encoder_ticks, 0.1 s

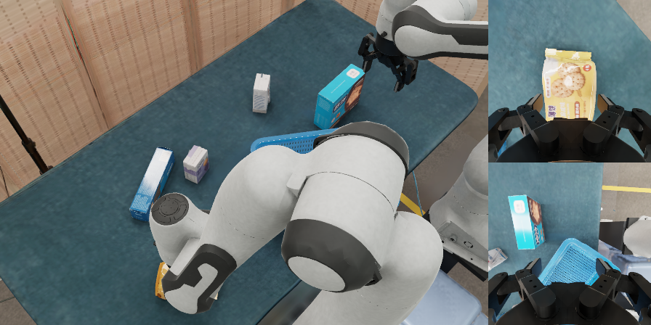R joints 1 -40 1 -154 -1 113 46, 327 -247 300, -2 -2 -100, -100 -1 2, 85. L joints -7 -1 28 -162 1 161 112, 346 375 70, 0 0 -100, -67 74 0, 85. Camera -54 565 1174, 41 -38 -83, -68 -73 0
2057,1595,2056,296,2038,3331,2569,85,1963,2039,2365,205,2059,3883,3326,85

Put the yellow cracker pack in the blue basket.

2057,1595,2056,296,2038,3331,2569,85,1959,2124,2330,217,1907,3946,3433,85
